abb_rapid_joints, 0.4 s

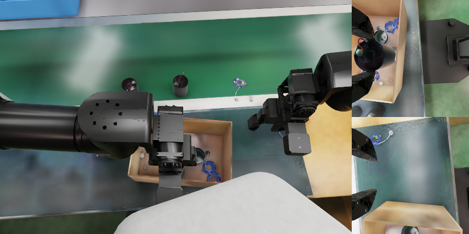R joints -80 -65 89 -107 19 -40 77, 372 -261 162, 0 -1 -100, 11 99 -1, 54. L joints -92 37 -95 -132 -6 2 -87, 269 28 239, -1 0 -100, 8 100 0, 59. Camera 148 28 861, 38 -2 -93, -7 -100 0
T_ROB_R: MoveAbsJ [-79.6,-64.8,89.4,-107.1,18.6,-39.6,77.2], vmax, fine, tool0;
T_ROB_R: g_MoveTo 54.4;
T_ROB_L: MoveAbsJ [-91.9,37.4,-95.1,-132.5,-6.3,2.4,-87.0], vmax, fine, tool0;
T_ROB_L: g_MoveTo 58.9;

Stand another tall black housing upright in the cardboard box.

T_ROB_R: MoveAbsJ [-78.3,-66.8,89.4,-105.0,19.1,-36.2,75.2], vmax, fine, tool0;
T_ROB_R: g_MoveTo 53.4;
T_ROB_L: MoveAbsJ [-93.5,31.8,-96.2,-129.8,-5.9,3.7,-86.0], vmax, fine, tool0;
T_ROB_L: g_MoveTo 51.6;
